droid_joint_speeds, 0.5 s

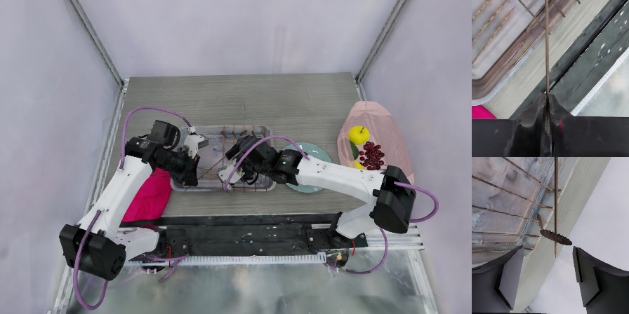R joints 57 83 62 -21 12 -77, 275 2 182, 56 50 -66, 52 41 75, 60. L joints -19 69 62 -65 31 18, 176 162 173, 9 -58 -81, -69 -62 37, 2. Camera -154 37 941, 47 -1 -88, -5 -100 -1

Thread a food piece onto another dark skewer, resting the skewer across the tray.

[-0.19, -0.25, -0.17, -0.22, -0.11, 0.56, 0.30, -0.43, -0.05, -0.21, 0.50, -0.79, -0.84, 1.00]
